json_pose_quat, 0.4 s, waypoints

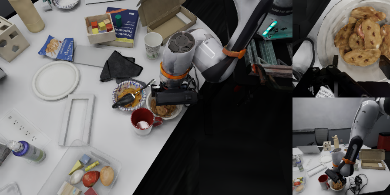R 420 370 50, 1 -1 -100, 99 13 1, 71. Camera 479 749 785, 3 -45 -89, -100 -9 1
{"arm": {"position": [0.420, 0.370, 0.050], "rotation": [0.007, 0.658, 0.753, -0.002], "gripper": 0.071}}

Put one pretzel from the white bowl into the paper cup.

{"arm": {"position": [0.428, 0.375, 0.030], "rotation": [0.008, 0.658, 0.753, 0.006]}}
